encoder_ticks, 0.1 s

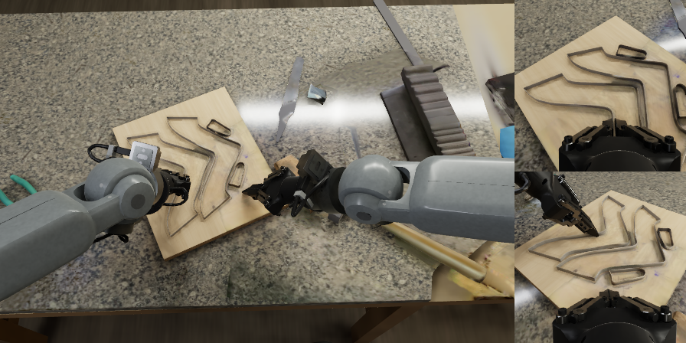R joints 41 38 -95 111 91 -18 4, 515 -27 23, 42 59 -69, 82 -58 0, 0. L joints -37 -47 84 -102 -119 31 -35, 574 92 25, 52 -25 -82, -44 -90 0, 5. Camera 119 26 856, 46 -9 -88, -19 -98 0
2509,2479,969,3314,3086,1843,2099,0,1624,1512,3003,891,688,2395,1651,5

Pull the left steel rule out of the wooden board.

2507,2482,967,3312,3085,1841,2099,0,1616,1511,3014,891,687,2391,1656,0
